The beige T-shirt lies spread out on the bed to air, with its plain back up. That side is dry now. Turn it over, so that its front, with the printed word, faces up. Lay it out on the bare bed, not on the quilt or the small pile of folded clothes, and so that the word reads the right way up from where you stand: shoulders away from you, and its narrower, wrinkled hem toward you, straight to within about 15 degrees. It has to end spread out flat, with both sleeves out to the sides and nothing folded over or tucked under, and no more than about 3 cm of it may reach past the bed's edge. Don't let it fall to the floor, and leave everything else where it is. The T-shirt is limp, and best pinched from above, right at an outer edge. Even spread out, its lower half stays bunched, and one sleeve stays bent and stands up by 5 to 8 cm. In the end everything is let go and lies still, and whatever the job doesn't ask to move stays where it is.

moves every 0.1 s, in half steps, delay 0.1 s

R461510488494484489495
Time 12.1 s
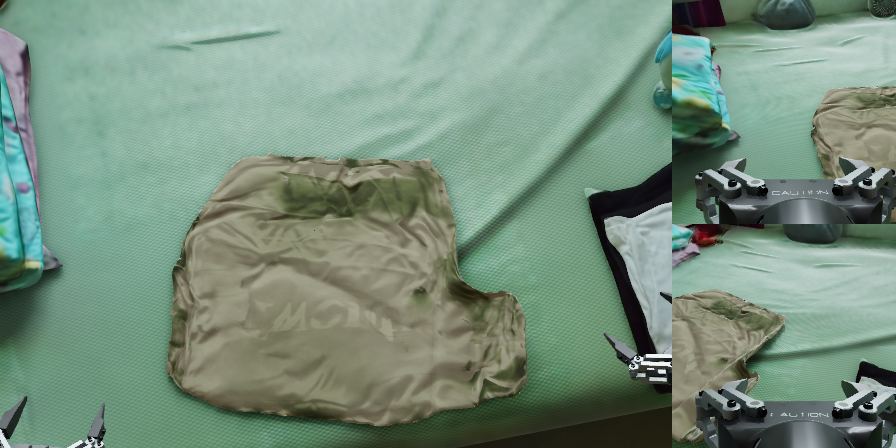C570 R599748311455558568583501555102e590691183 L413747282506556582600500492101e407654145

R425518476487470478495
R402518470486462473490
R398520467484460471493
R398524467484460471489e549476508
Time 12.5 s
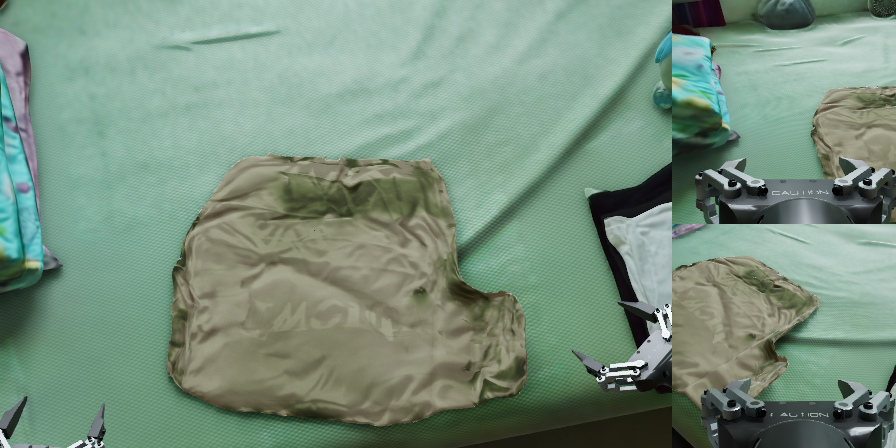C570 R585753305453571552570495571094e594688182 L413747282506556582600500492101e407654145

R398524469486460473493e553480521
R397530463484460473489
R397532463484460473493
R393536462486458473489
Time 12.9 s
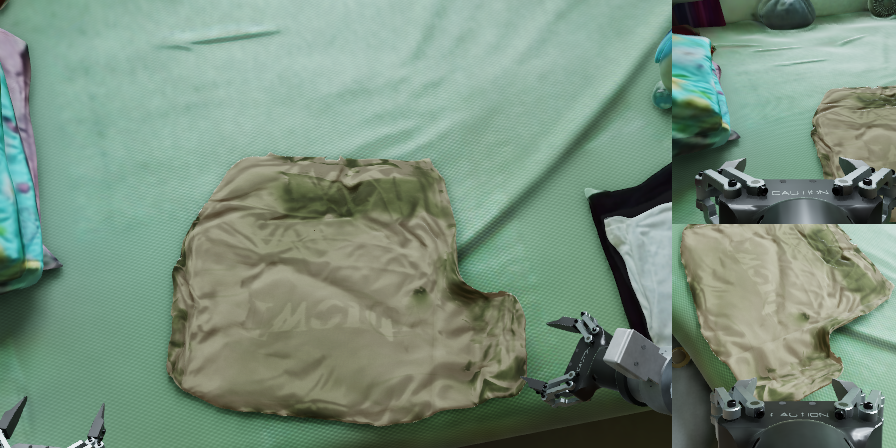C570 R566760298459586529546492588082e604685188 L413747282506556582600500492101e407654145

R393540462486458473493
R393546458488458476489
R395550459490458476492e484542585
R407552459489464478490e466546572
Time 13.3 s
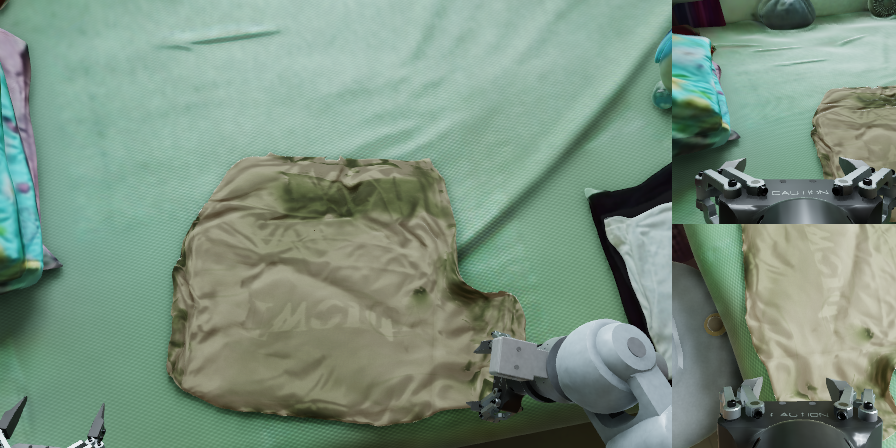C570 R546769289472596510517495598070e609689203 L413747282506556582600500492101e407654145

R412546466493470483494
R432542471495474483493
R440538472496476485500
R447536475496480487494e446532522
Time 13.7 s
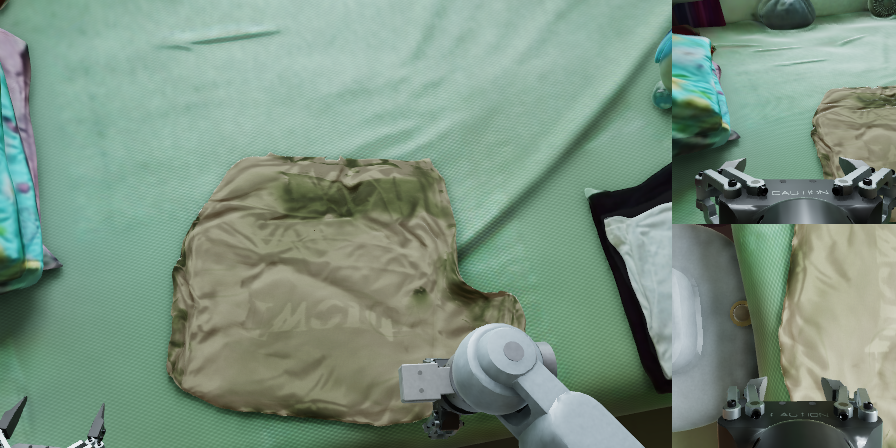C570 R531779282485599501495499600061e601696215 L413747282506556582600500492101e407654145

R452534474496482487500e438532510
R468520483497490493500
R491506494
R502502502
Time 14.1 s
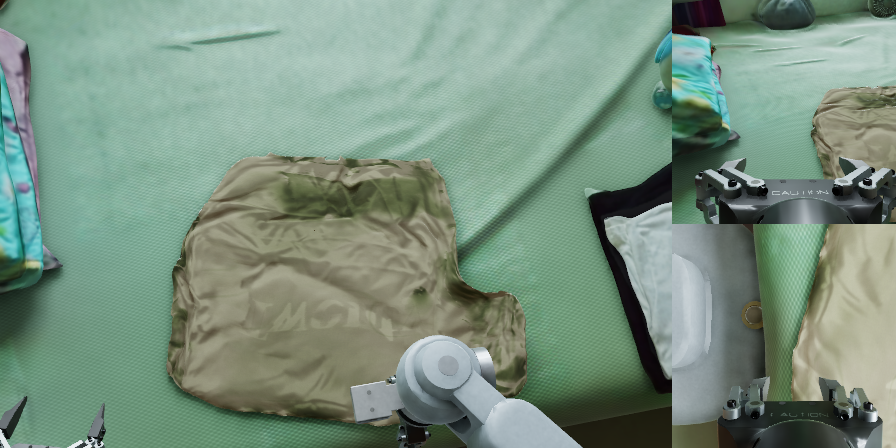C570 R523784278492600498486501599056e593701218 L413747282506556582600500492101e407654145

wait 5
R500504500
R500510502
R498512502
R498508502e476508476
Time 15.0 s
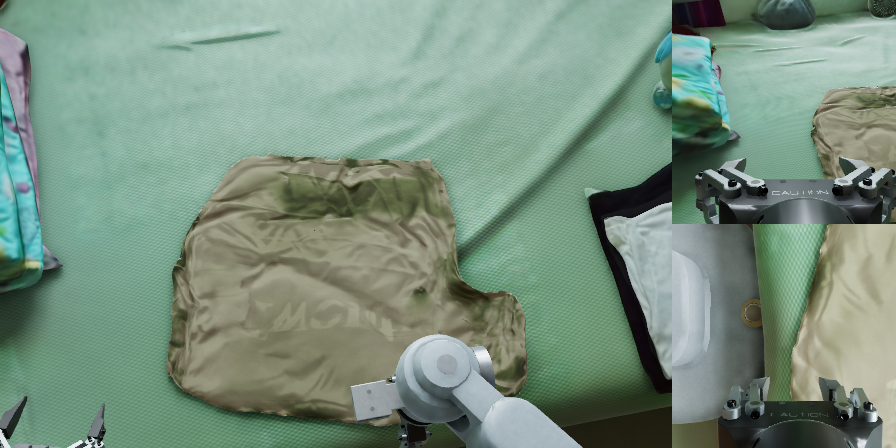C570 R523785279493600498485501599056e592702218 L413747282506556582600500492101e407654145

R496508499e472508473
R497512493
R502514498
R500508500
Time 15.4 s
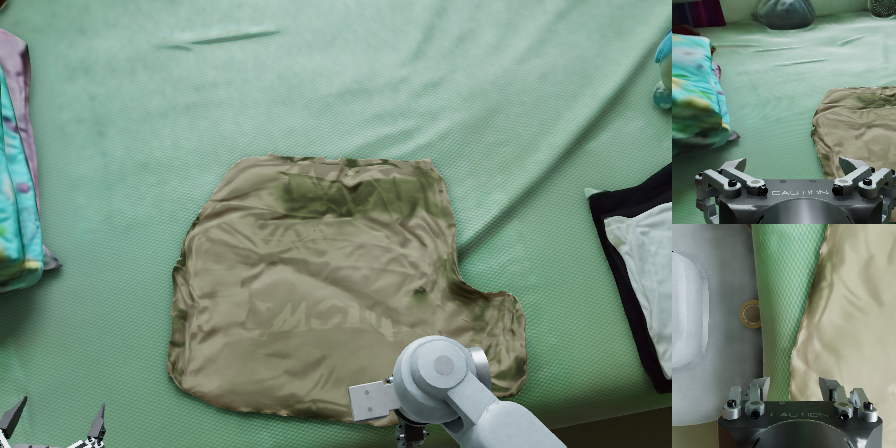C570 R523787279493600498485501599056e588703215 L413747282506556582600500492101e407654145

R498508500e486504486
R498512500e484504485
R499514496
R502510498
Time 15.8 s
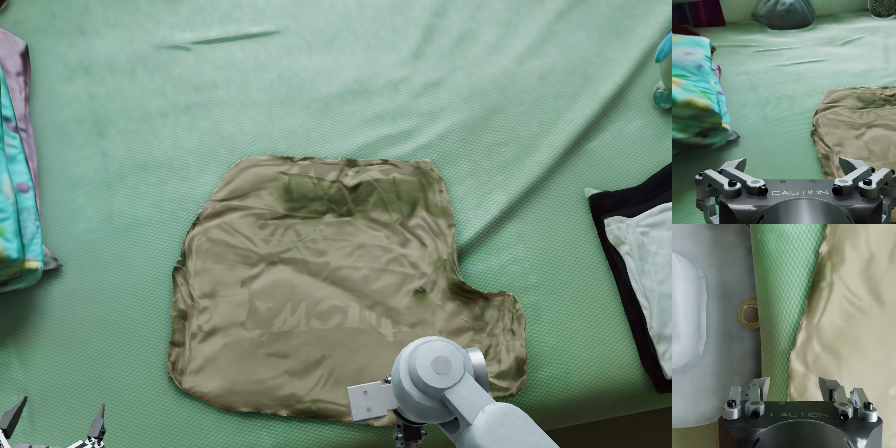C570 R522789279492600498485501599056e587703214 L413747282506556582600500492101e407654145

R500508500
R498510500
R498512500
R500508500
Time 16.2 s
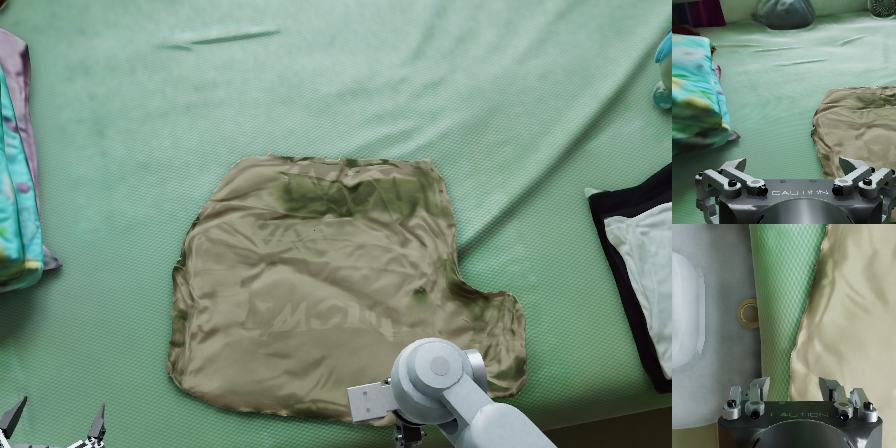C570 R522791279493600498485501599056e586703214 L413747282506556582600500492101e407654145

R500508500
R498510500
R498512500
R500512500
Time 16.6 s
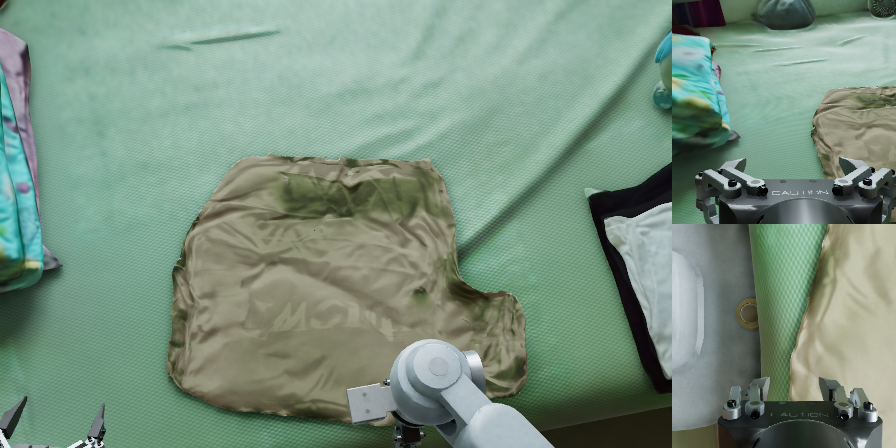C570 R522793279493600498485501599056e586704214 L413747282506556582600500492101e407654145

R500510500
R500510500
R500510502
R500512500
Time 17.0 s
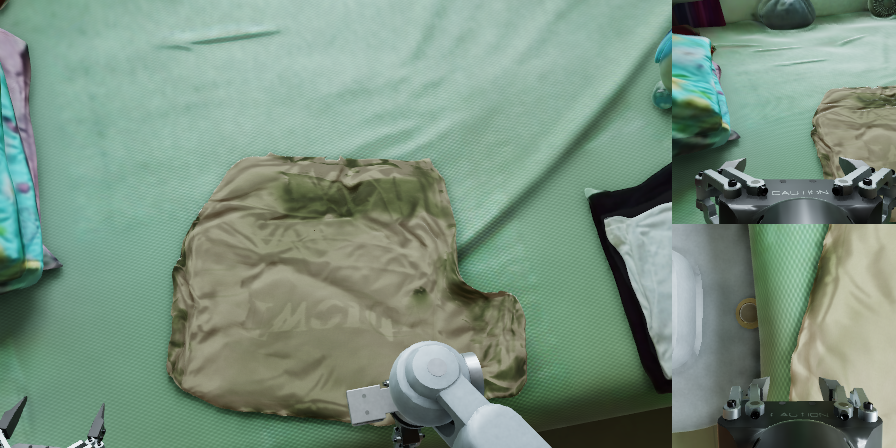C570 R522795279493600497485501599056e585704214 L413747282506556582600500492101e407654145

R500512502
R500510502
R500510502
R500510502
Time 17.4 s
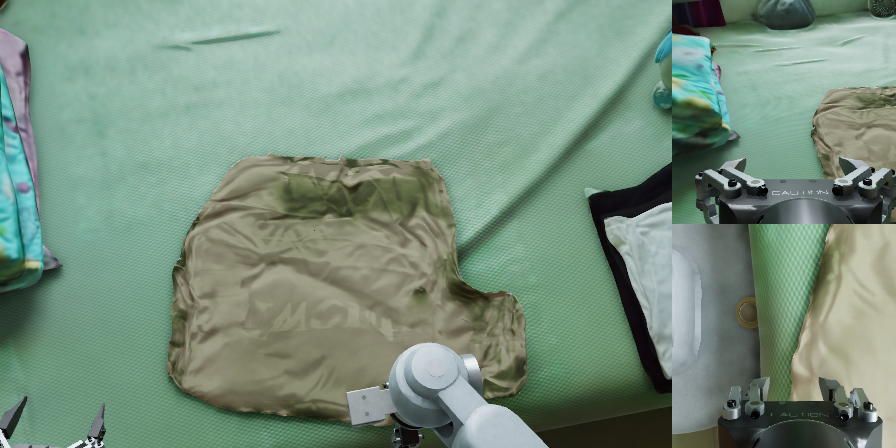C570 R522797279493600497485501599056e584704214 L413747282506556582600500492101e407654145

R500510502
R500510502
R500500500
R500500500
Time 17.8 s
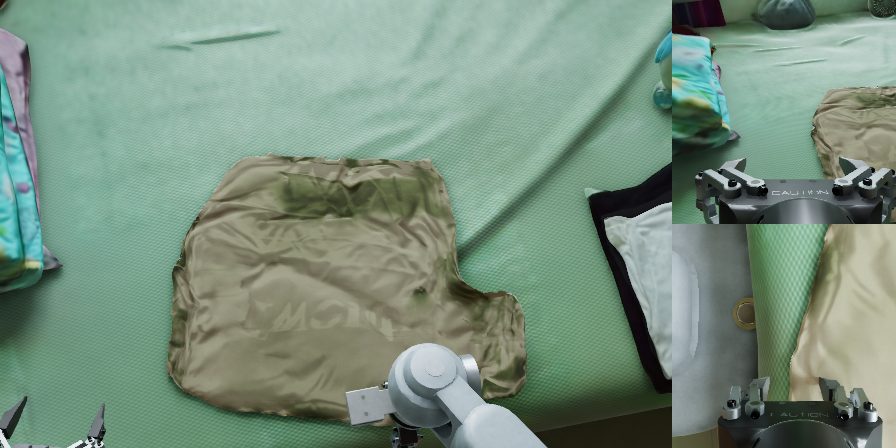C570 R522798279492600498485501599056e584704214 L413747282506556582600500492101e407654145

hold
hold
R500500500500500500460
R500500500500500500460
R501502496500500500460
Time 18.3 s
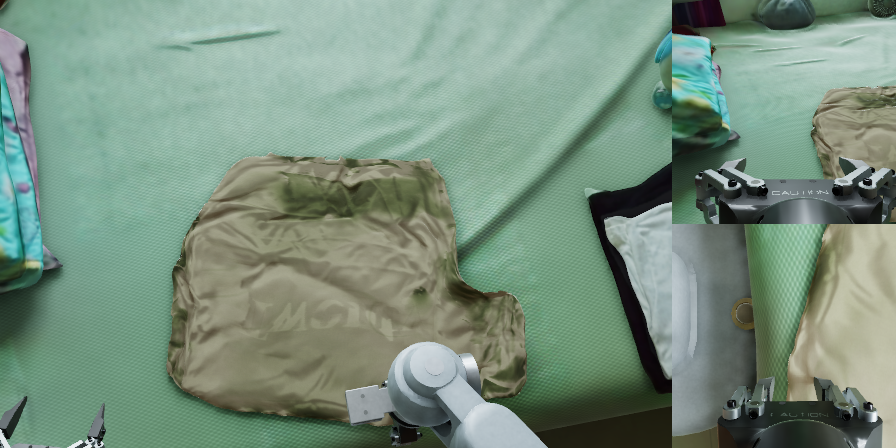C570 R521798280492600498485501599036e584704214 L413747282506556582600500492101e407654145

R501502494500500500475
R501502496500500500488
R500500498500500500491
R500500498500500500491
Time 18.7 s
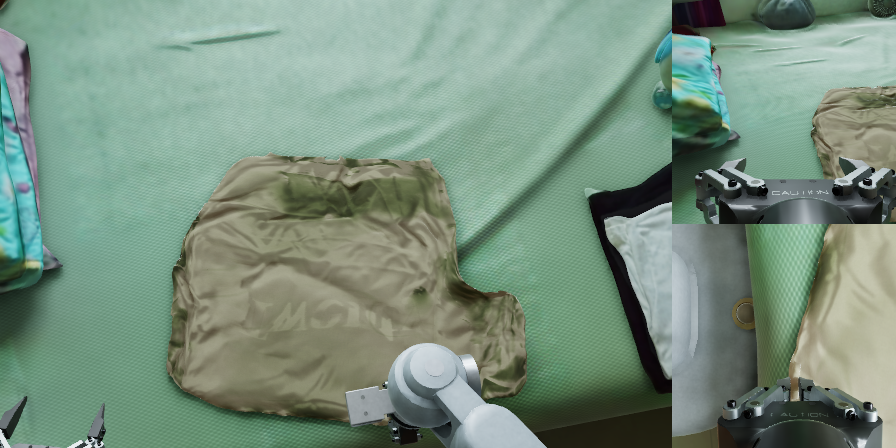C570 R521798279492600498485501599010e584704214 L413747282506556582600500492101e407654145

R500500498500500500491
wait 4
R536484518494482499491
R571470536490464496491
R588464567493460495491
R580466570493462495491
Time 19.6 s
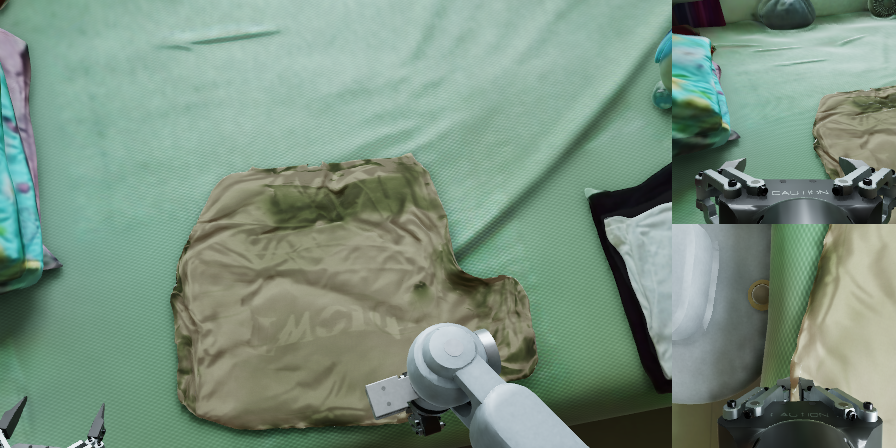C570 R531795282494599491468507594010e591702222 L413747282506556582600500492101e407654145

R577480575493462493491e553470608
R573488577491460492491e548464615
R571492584491458491491
R563496585493460491491
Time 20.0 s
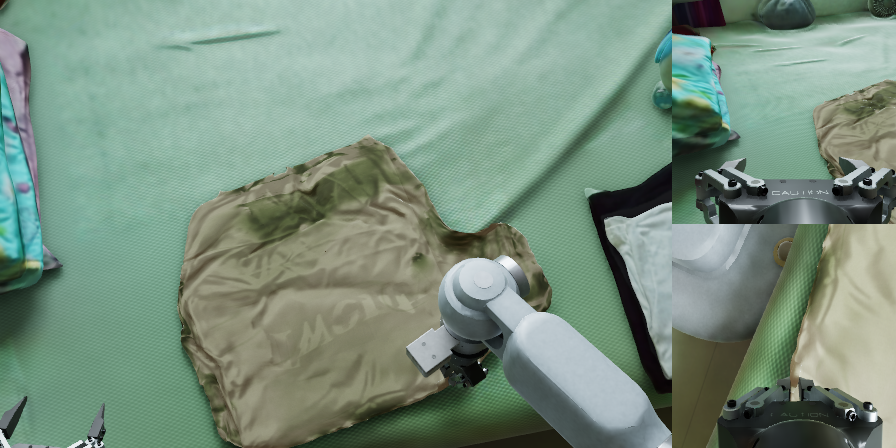C570 R546791295502599483442515580010e600696241 L413747282506556582600500492101e407654145

R557498586494460489491e506462602
R559498587494460489492e502458604
R553496596496460489492
R546496594496460487492
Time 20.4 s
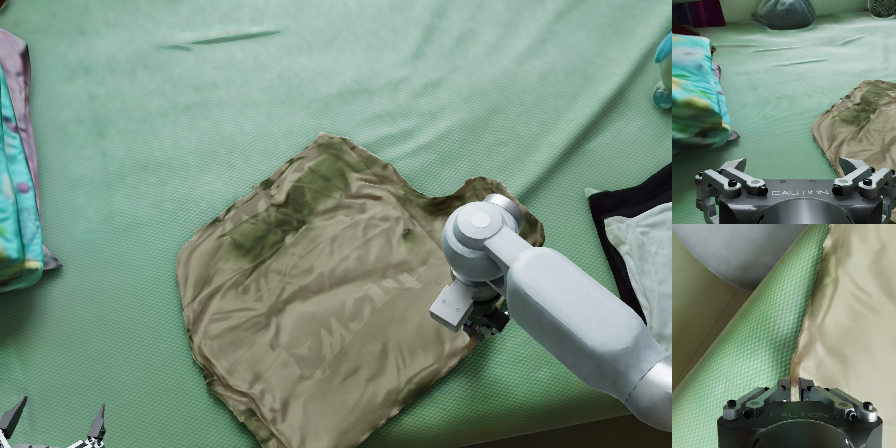C570 R557791311514597481422523558010e599690260 L413747282506556582600500492101e407654145

R533498595498460489492
R529498596499460492492e472458583
R527496598501460494492e479452582
R530492602503458494492
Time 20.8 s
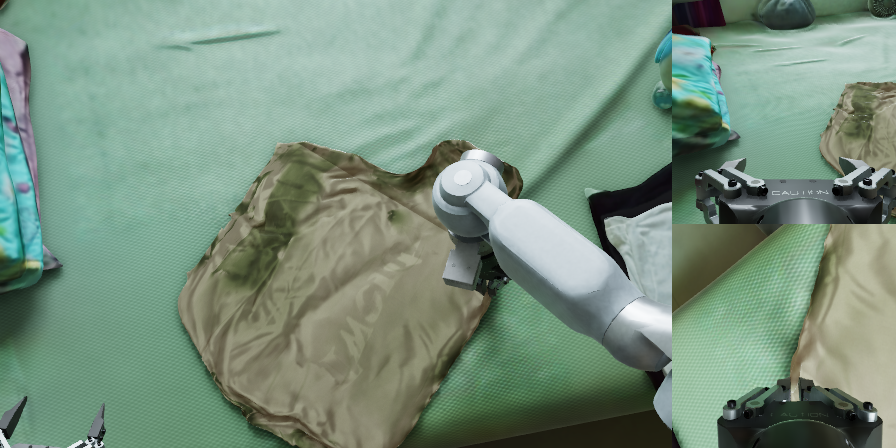C570 R563791330525596485409529531010e593685275 L413747282506556582600500492101e407654145

R517494594503460496492
R505496584503460496492
R497496581503458496492e472420585
R497494581503456496492e461392601
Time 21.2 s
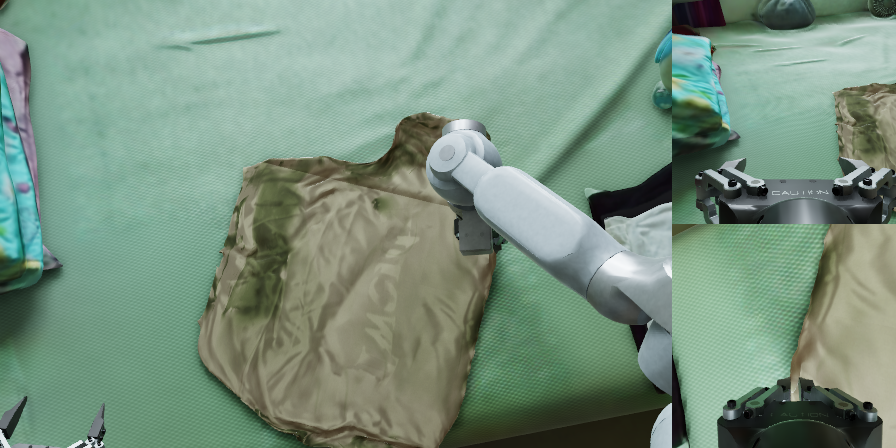C570 R564792348529596496404529499010e586674289 L413747282506556582600500492101e407654145

R501486591505454493492e443396592
R499484595507454493492
R486486585507456493492
R478488575505458495492
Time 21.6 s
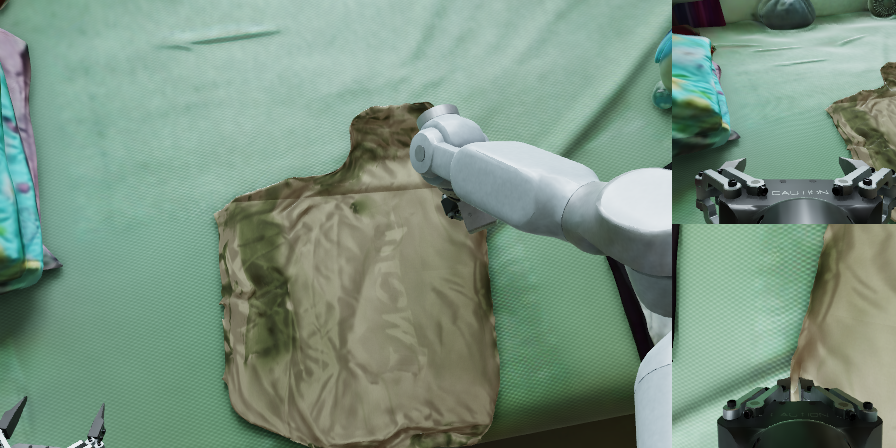C570 R561791362530595507409530472010e577660302 L413747282506556582600500492101e407654145

R466490572505458497492e429476523
R464488571505458495492
R459490566505458493492
R452490561508458491492
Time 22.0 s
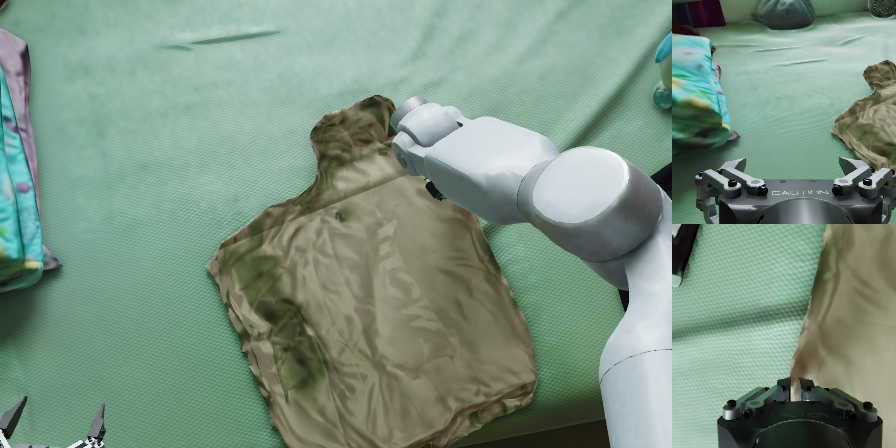C570 R553791375528594518423533446010e563656306 L413747282506556582600500492101e407654145

R444492558509458491492
R441494551507460493492
R435494548507460493492
R436494546509460493492
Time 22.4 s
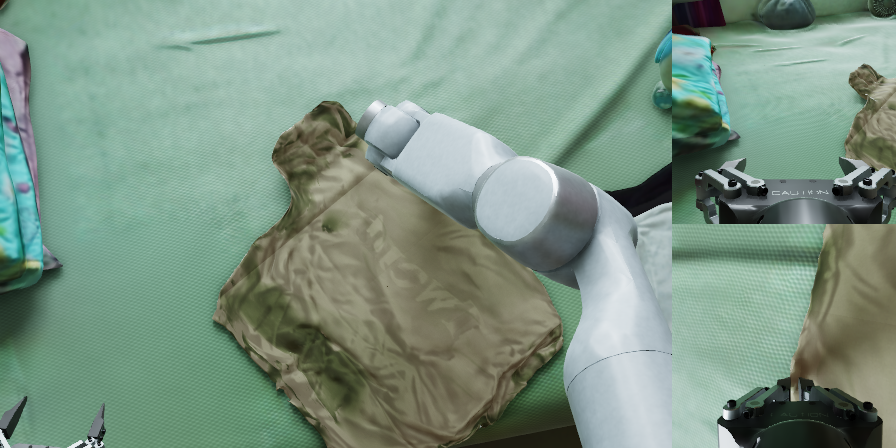C570 R541790385525592531445540426010e552658306 L413747282506556582600500492101e407654145

R429498537509458493492
R428500531509458493492
R422502520509458495492
R421502516509460497492
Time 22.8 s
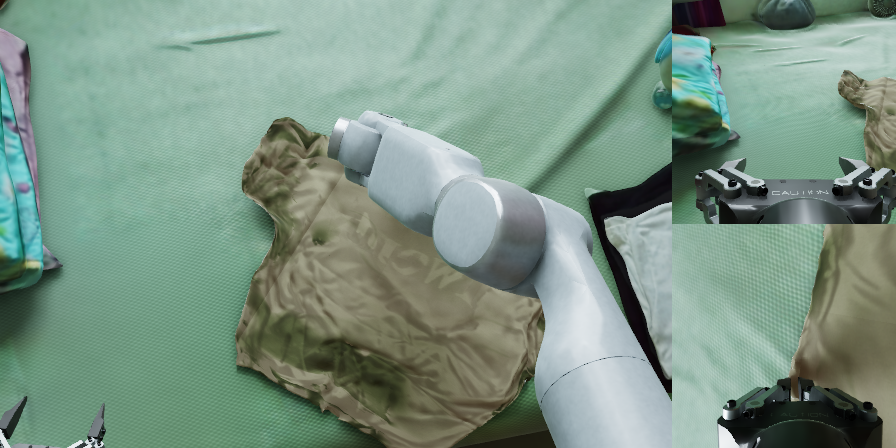C570 R524790393516588545477548415010e543661303 L413747282506556582600500492101e407654145

R416508503506462499492
R415510496506462501492
R448506494504480503492
R483502495
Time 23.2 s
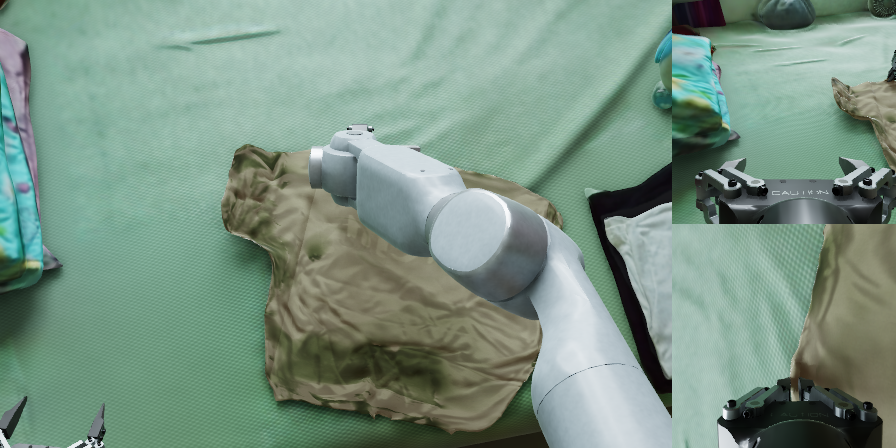C570 R511792394506585552498552415010e543665301 L413747282506556582600500492101e407654145

R496500499
hold
hold
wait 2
R498500500500500500528
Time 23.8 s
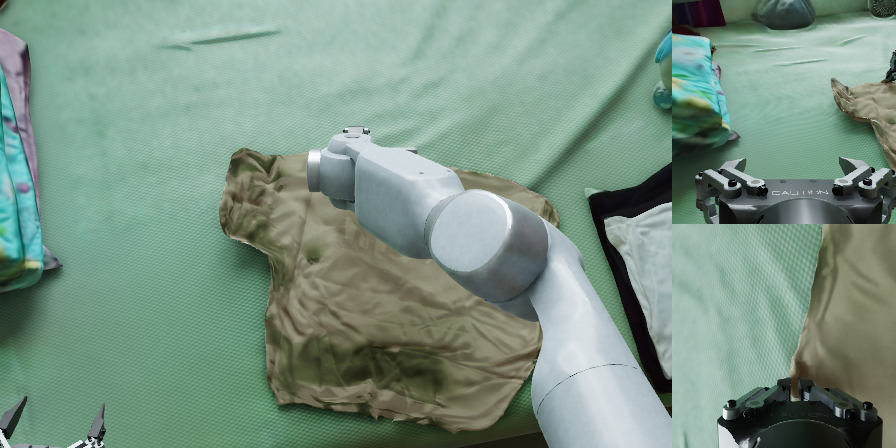C570 R510792394505585552498552415010e543665301 L413747282506556582600500492101e407654145

R498500500500500500528
R498498500500500500522
R499502496500500500507
R499504494
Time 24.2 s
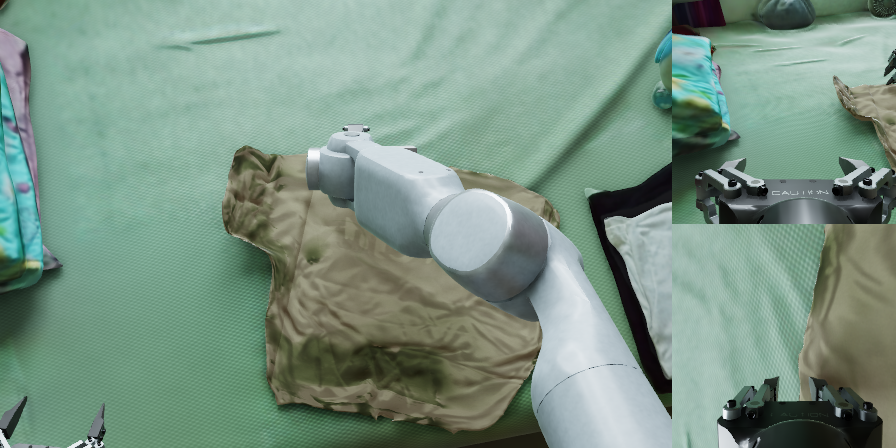C570 R510791394505585553498553415035e544664301 L413747282506556582600500492101e407654145

R501504496
R501504496
R501504496
R511468484498500500505
R521434471498500502505
R536416467498504510506
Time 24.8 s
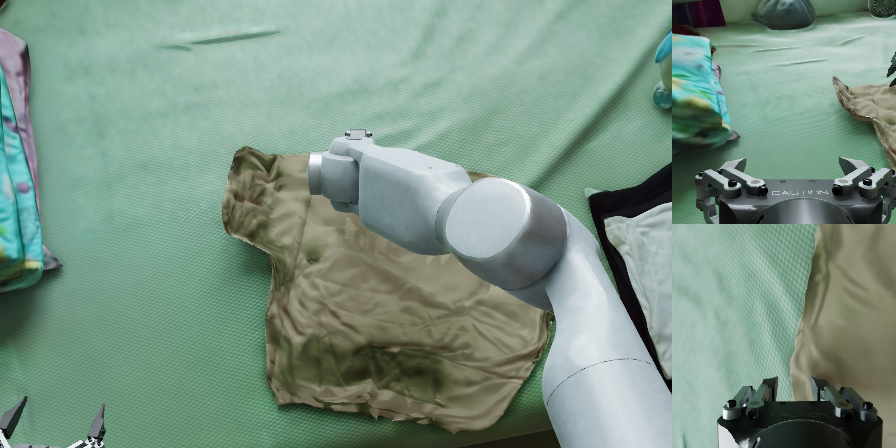C570 R512789391506586551497551414038e550660304 L413747282506556582600500492101e407654145

R541422458497510520500
R567446438493520529500
R580456434492528537500
R590466430490534539500
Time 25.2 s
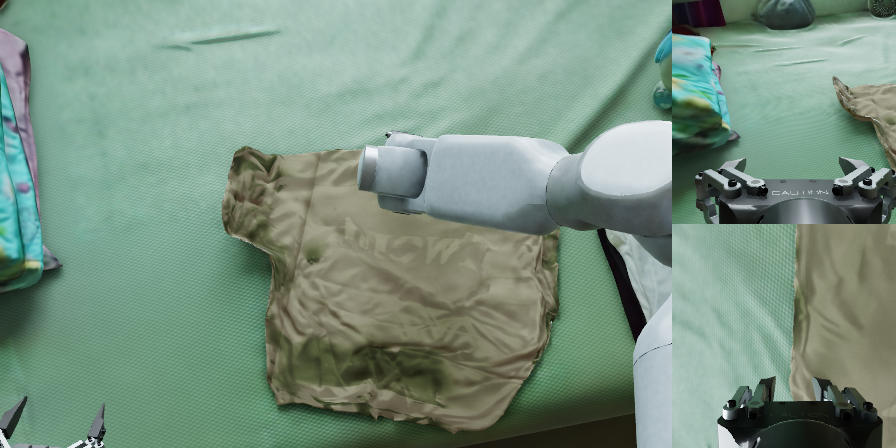C570 R525776380497588548479546414043e577646307 L413747282506556582600500492101e407654145

R590466430490538539500
R588472431490542537505
R588482429489546533505
R582492430491548529505
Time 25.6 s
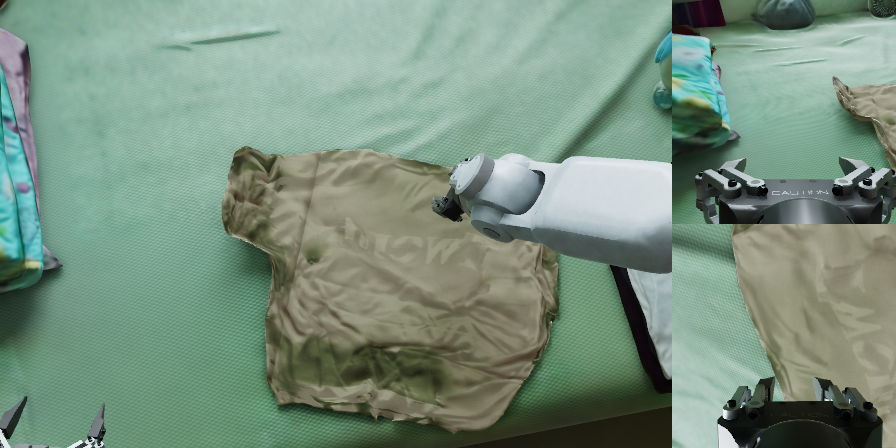C570 R545772364486590542443528423045e607641295 L413747282506556582600500492101e407654145

R581498436492550525500
R580508434493552521500
R579510440493554517500
R575520435494554515500
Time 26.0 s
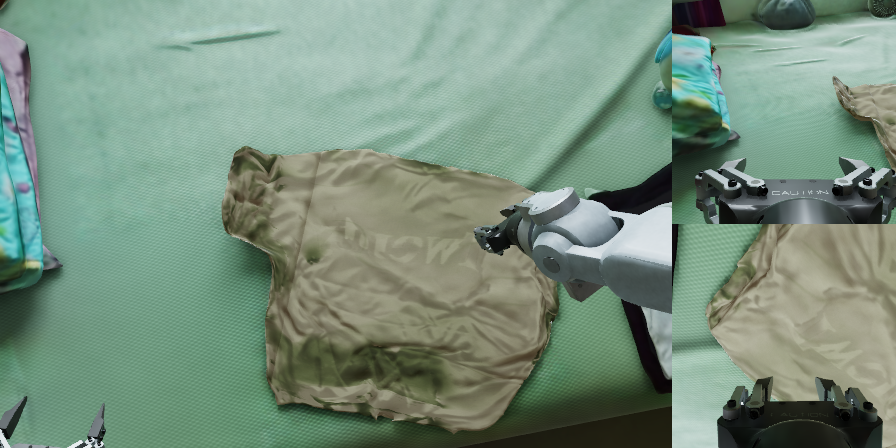C570 R562773350486590541414510450049e623641281 L413747282506556582600500492101e407654145

R572524441496554512500
R571532437496554510505
R568532440497556508505e523520455
R564532445497550504505e517522460
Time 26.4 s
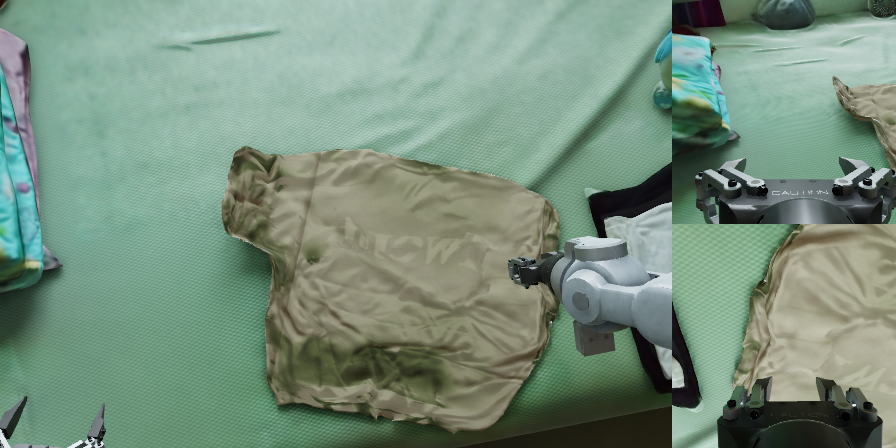C570 R576778337495590542401499489051e629643271 L413747282506556582600500492101e407654145

R556530452499544504500
R549528457499540504500
R551526462500538502500
R531514483502520500500
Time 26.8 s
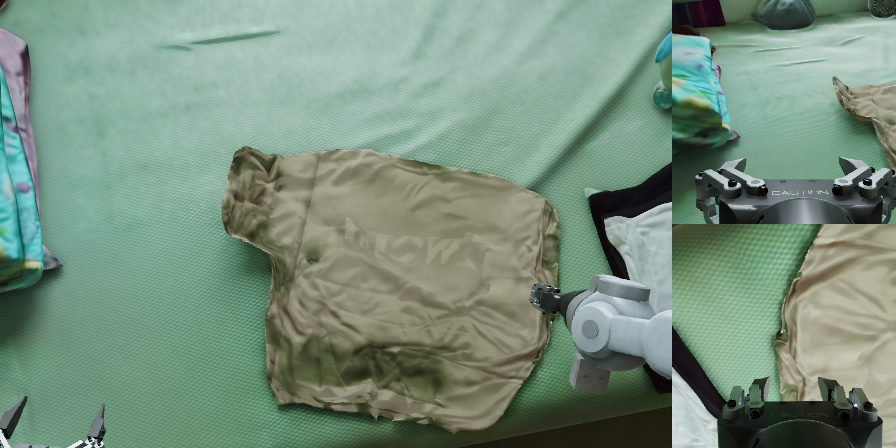C570 R587785326504591541402495521055e632646266 L413747282506556582600500492101e407654145

R516502499501506496500
R509496509
R504496511
R504496511
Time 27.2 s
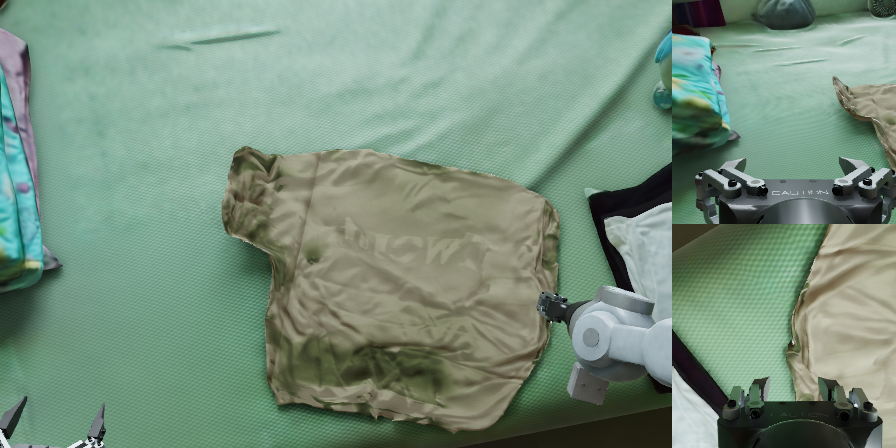C570 R589786323507591540404496527055e632647265 L413747282506556582600500492101e407654145

R504496511
R505496509
R503498505
hold
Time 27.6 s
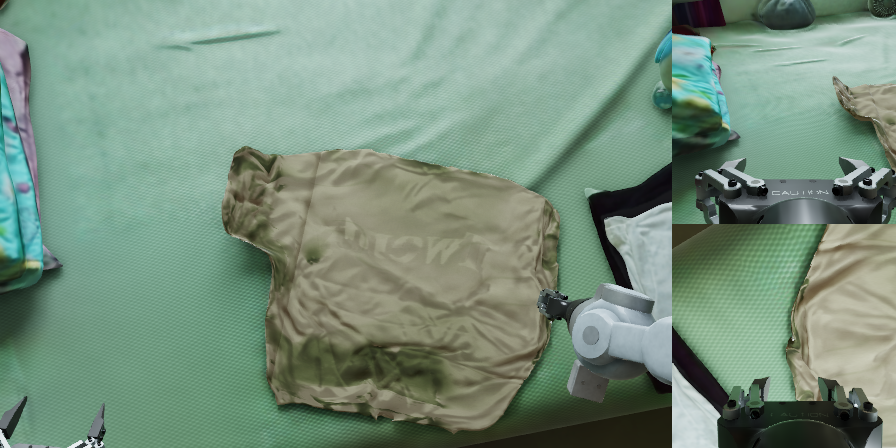C570 R589786324508591541404496527055e632647265 L413747282506556582600500492101e407654145

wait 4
R499504504
R499508508
R498508510
R499508508
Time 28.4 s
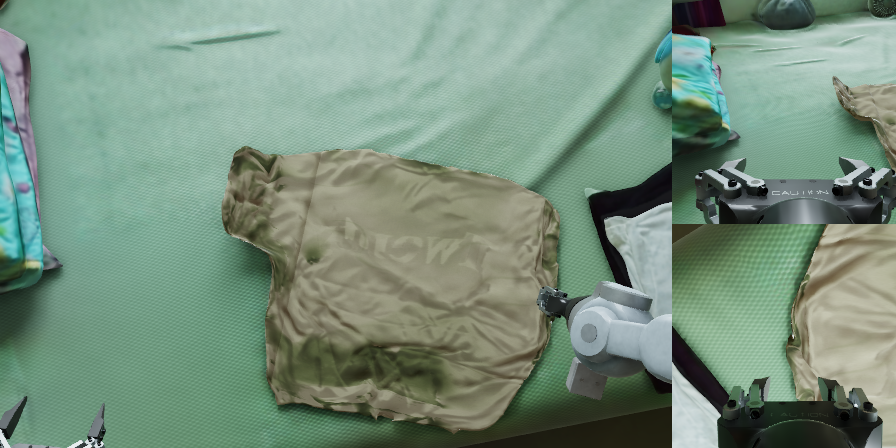C570 R590787326508591541404496527055e631648266 L413747282506556582600500492101e407654145

R499510508
R497510508
R499510506
R499510506
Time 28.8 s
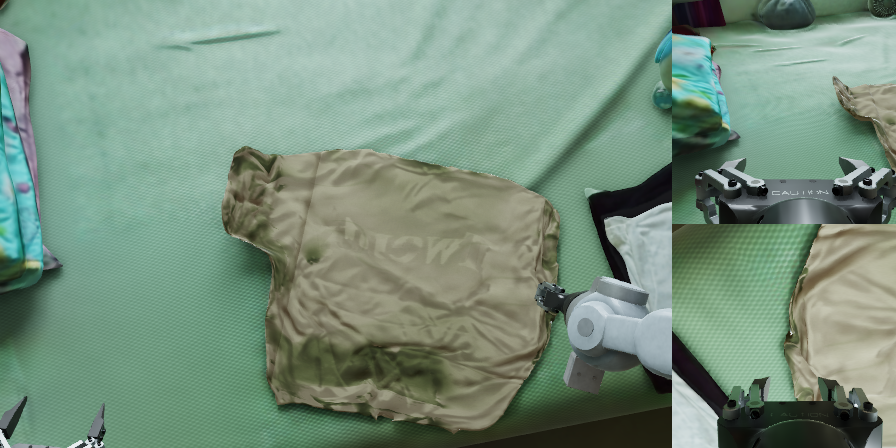C570 R590788328508591541404496527055e630649267 L413747282506556582600500492101e407654145

R499510506
R497512504
R497512504
R499512504
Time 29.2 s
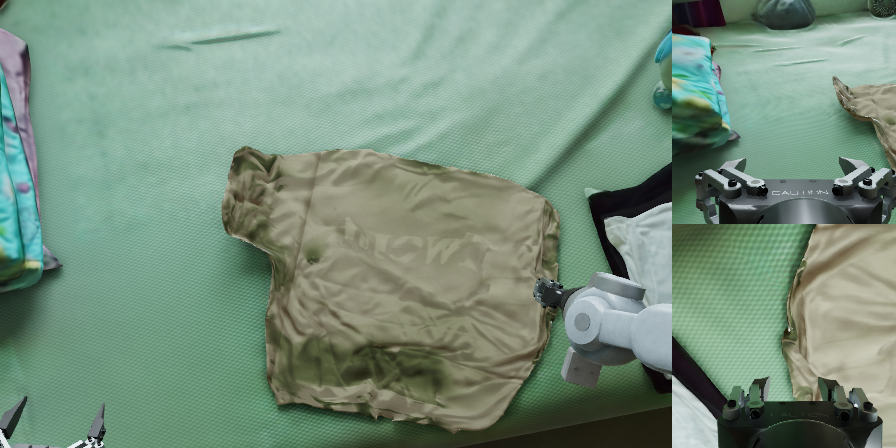C570 R589790330508591541404496527055e629651268 L413747282506556582600500492101e407654145

R500512502
R500514502
R498514500
R498512498
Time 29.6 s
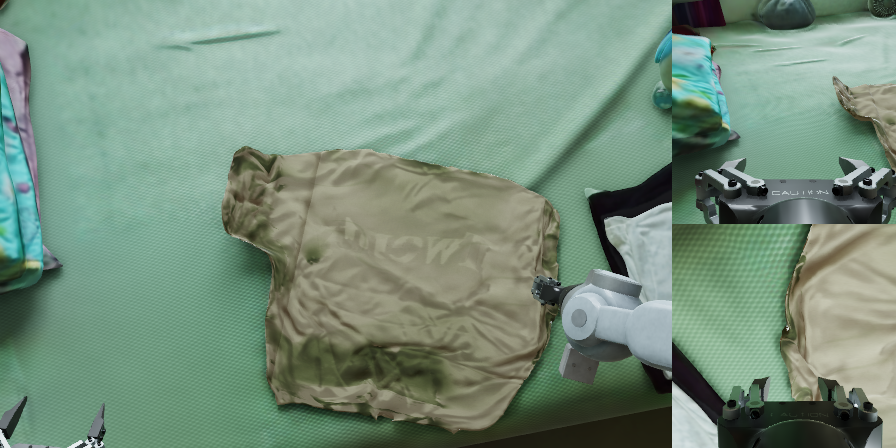C570 R589792331508591542404496527055e628652269 L413747282506556582600500492101e407654145

R499512496
R499514496
R499514496
R501514494
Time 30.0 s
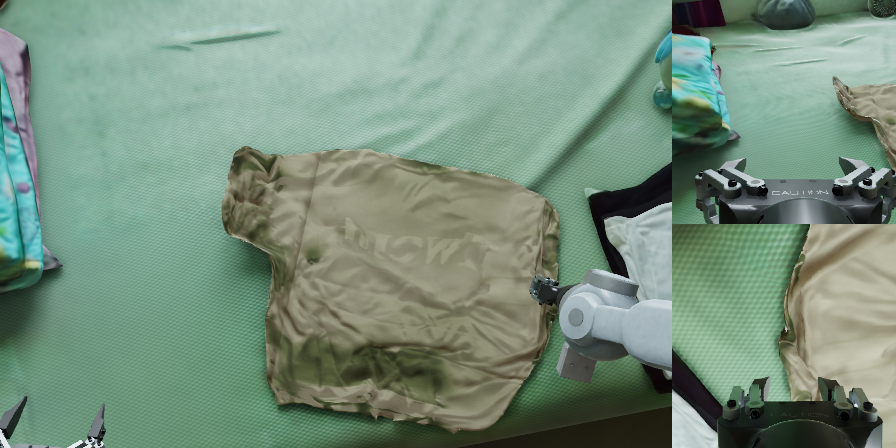C570 R589794332508591541404496527055e626653270 L413747282506556582600500492101e407654145

R501514494
R501514494
R499514494
R500500500
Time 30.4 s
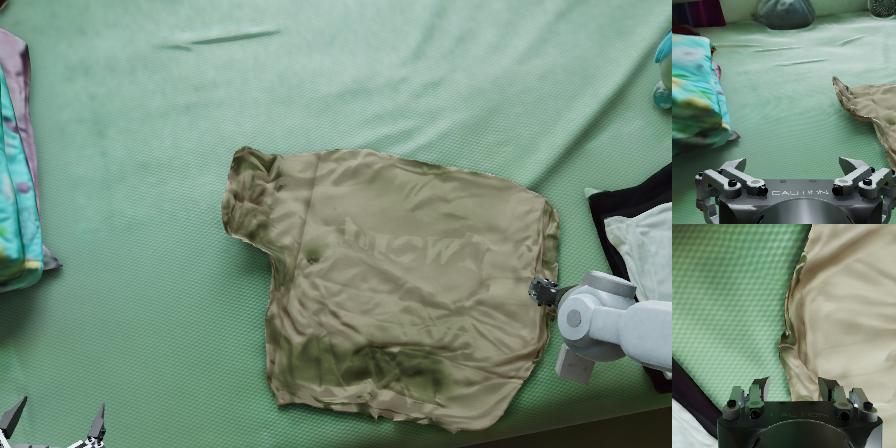C570 R589796332508591542404496527055e626654270 L413747282506556582600500492101e407654145

R500500500500500500500
hold
hold
R501502496500500500460
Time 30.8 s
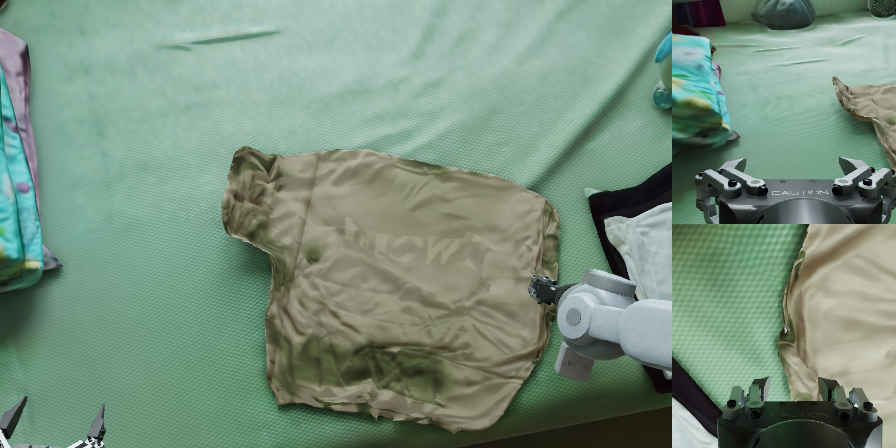C570 R589795333508590542404496527055e626655270 L413747282506556582600500492101e407654145

R501502496500500500460
R499502494498500500460
R501504494498500500475
R501502496500500500489
